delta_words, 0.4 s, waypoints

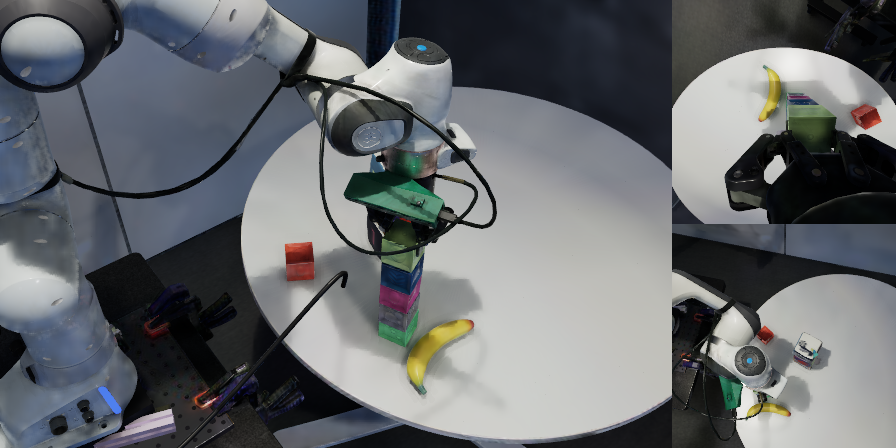R 108 818 765, 1 100 -3, -89 2 46, 48. Camera 1064, 0 71 70, 100 0 0

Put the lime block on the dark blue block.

R right 2 down 3 away 1 tipaway 2 ccw 1 tipleft 1 close 40
